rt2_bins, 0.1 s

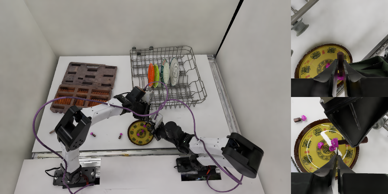R 193 -83 65, 60 69 -40, 75 -66 0, 2. L 241 -77 83, 8 -59 -80, -53 -71 47, 11. Camera -166 -9 984, 52 -7 -85, -10 -99 2

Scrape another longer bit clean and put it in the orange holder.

0 129 127 129 128 127 126 255 128 128 128 128 128 128 255
